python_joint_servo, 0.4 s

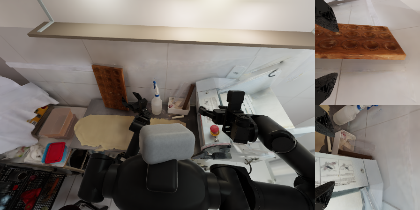R joints 11 -84 -52 -147 -156 39 -72, 382 -240 390, 80 10 -59, 12 -99 -1, 92. L joints -10 1 -18 -108 -8 29 59, 566 289 218, 72 69 10, 69 -70 -17, 86. Camera -18 10 942, 57 5 -82, 8 -100 0
right.servo_j([0.198, -1.469, -0.912, -2.573, -2.723, 0.684, -1.261])
right.gripper.move(0.092)
left.servo_j([-0.178, 0.012, -0.308, -1.887, -0.138, 0.499, 1.026])
left.gripper.move(0.086)

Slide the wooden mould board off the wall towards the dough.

left.servo_j([-0.246, -0.004, -0.308, -1.788, -0.146, 0.484, 1.094])
left.gripper.move(0.081)
